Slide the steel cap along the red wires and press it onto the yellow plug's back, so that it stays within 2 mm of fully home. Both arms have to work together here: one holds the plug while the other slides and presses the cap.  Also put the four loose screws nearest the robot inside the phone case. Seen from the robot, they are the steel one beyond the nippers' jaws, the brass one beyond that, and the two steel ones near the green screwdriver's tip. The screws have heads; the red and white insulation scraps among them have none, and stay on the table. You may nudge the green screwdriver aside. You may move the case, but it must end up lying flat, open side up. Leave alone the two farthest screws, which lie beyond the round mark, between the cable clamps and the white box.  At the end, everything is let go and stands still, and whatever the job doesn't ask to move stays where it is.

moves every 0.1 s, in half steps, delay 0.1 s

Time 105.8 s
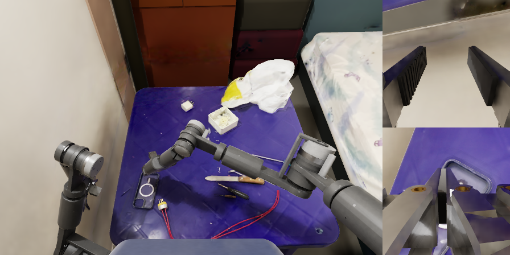C552 R447728372452584524583535543000e565660326 L403719340484599504480501402046e404703298

R500524500
R500522500
R499520498
R499520498
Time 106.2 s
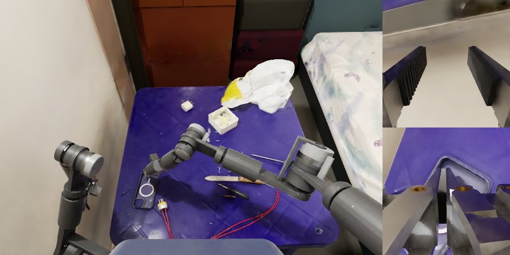C552 R447732372452585524583535543000e565662325 L403719340484599504480501402046e404703298

R501520497
R502512499
R500504500500500500516
R500500500500500500516
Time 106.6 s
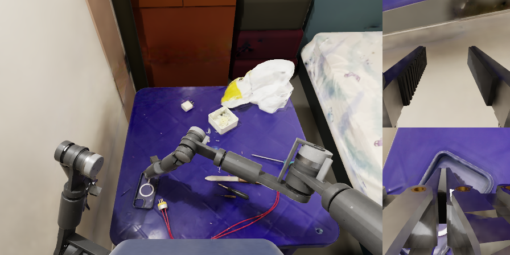C552 R447735372452585524583535543000e565663325 L403719340484599504480501402046e404703298

R500502500500500500515
hold
hold
hold
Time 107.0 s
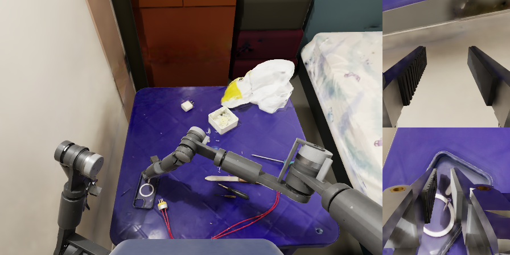C552 R447735372452585524583535543015e565663325 L403719340484599504480501402046e404703298

hold
R500490500
R500478500
R500474500
R498474501
R499474503
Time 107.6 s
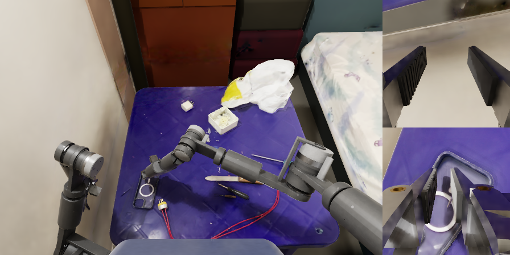C552 R447732371453585524583534544015e565662325 L403719340484599504480501402046e404703298

R501472502
R501482502
R499494503
hold
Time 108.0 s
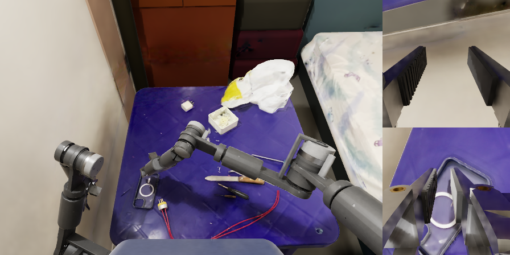C552 R447728371453585524583534544015e565660326 L403719340484599504480501402046e404703298

hold
R510500504497502499500e503502501
R538504512493508494500e509504501
R575510523488518488500e516510502
R608512531483528481500e520514502
